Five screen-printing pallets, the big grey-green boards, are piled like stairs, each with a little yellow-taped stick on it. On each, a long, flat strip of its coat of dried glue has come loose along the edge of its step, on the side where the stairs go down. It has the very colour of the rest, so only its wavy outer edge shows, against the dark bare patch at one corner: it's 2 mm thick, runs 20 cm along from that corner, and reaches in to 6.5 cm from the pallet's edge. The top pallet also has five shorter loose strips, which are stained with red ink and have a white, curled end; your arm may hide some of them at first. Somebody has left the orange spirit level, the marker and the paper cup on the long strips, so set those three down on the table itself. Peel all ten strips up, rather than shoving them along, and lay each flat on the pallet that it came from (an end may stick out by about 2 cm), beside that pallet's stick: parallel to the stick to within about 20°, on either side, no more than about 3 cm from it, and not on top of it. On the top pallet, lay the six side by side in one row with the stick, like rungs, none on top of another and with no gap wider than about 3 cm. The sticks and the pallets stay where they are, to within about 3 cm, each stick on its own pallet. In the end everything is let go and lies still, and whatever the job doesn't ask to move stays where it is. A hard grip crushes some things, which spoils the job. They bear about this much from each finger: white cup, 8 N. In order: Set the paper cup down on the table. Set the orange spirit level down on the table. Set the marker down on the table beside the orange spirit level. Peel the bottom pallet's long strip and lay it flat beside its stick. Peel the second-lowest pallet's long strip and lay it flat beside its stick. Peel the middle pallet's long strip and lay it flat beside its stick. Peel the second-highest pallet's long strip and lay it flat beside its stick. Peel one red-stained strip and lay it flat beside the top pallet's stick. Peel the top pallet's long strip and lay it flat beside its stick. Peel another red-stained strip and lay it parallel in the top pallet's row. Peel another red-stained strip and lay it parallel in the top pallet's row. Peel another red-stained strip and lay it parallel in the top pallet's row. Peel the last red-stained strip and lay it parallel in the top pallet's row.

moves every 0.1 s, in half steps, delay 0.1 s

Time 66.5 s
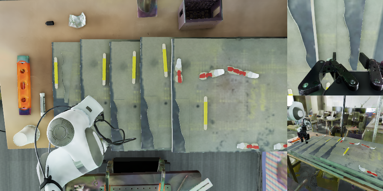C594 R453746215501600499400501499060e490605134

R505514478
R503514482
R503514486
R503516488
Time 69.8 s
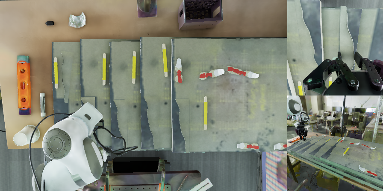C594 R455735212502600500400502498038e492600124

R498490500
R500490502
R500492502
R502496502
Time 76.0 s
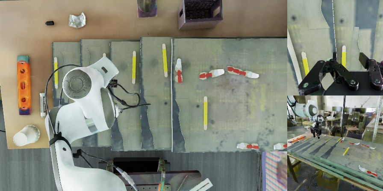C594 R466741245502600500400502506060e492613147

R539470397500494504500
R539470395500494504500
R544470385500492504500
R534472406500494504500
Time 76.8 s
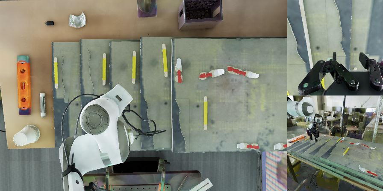C594 R477738224502600500400502502060e497603131

R538496403500494504500
R531502418500494504500
R522510436
R515514455
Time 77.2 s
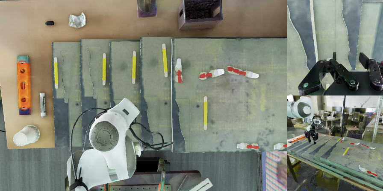C594 R482740214501600500400501500060e498600125

R510516465
R508514473
R507514478
R507516480
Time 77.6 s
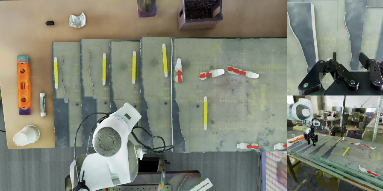C594 R483743211501600500400501499060e498600124

R507516482
R507516482
R507512484
R507506484
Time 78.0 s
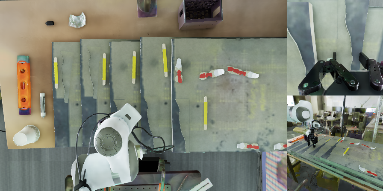C594 R483745210501600500400501500060e498600126

R507500485
R507496485
R507494485
R507494485
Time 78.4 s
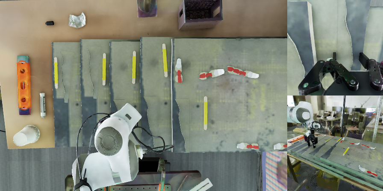C594 R483746210501600500400501499060e498601127

R507494485
R503492488
R501492488
R499492488
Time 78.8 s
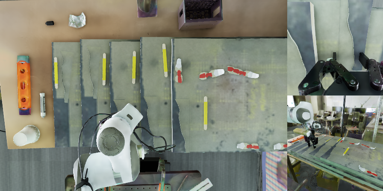C594 R484747210500600500400500499060e498601127

R497492492
R496494496
R498496498
hold
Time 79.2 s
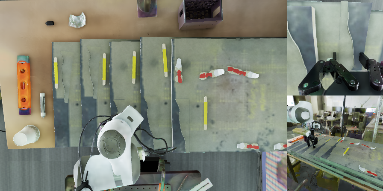C594 R484746208500600500400500498060e498600125

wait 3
R498504502
R498508502
R498508502
R500508502
R500508502500500500460
R500506502500500500460
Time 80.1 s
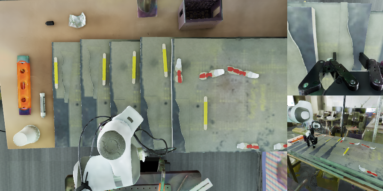C594 R484746208500600500400500498058e498600125

R500506502500500500460
R500506504500500500460
R496508502500500500463
R500508500500500500474
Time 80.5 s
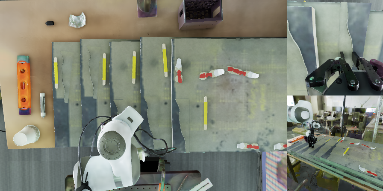C594 R483745208500600501400500498021e498600124

R506478500498502500484
R508446499498502498494
R506404500
R504368500
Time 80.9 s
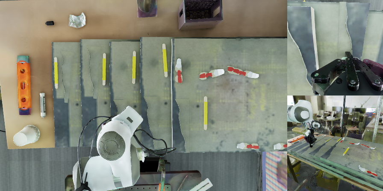C594 R483744209500600501400500499000e499599123

R502386498
R500418494
R499458490
R497482490
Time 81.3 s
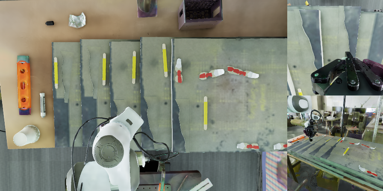C594 R484730210500600502400500499000e499596113

R497492490
R498494494
R496492498
R496492500
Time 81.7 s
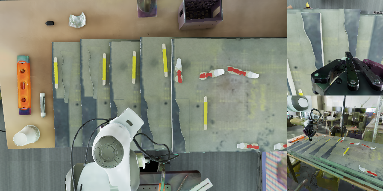C594 R484729208500600500400500499000e499596112

R496492502
R498494504
R500496504
hold
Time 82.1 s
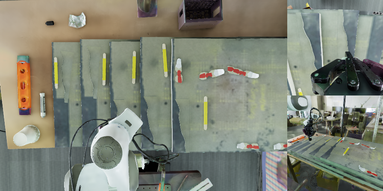C594 R483728208500600500400500498000e499596111

hold
hold
hold
hold
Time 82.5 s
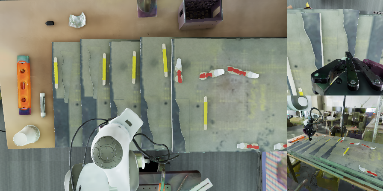C594 R483728209500600500400500499000e499596111

hold
R500502500500500500540
R500502500500500502540
R500522500500500502540
R500542502500498500540
